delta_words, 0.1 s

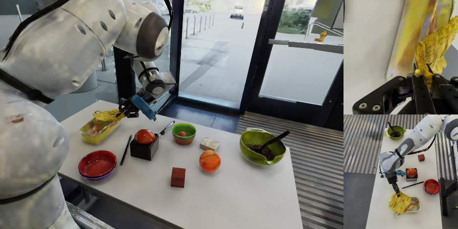R -254 515 855, -78 63 -7, -62 -78 -6, 9. Camera 599, 2 50 86, 100 -3 0

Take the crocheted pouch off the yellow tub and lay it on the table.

R right 2 up 2 near 8 tipnear 1 cw 1 tipright 1 close 9
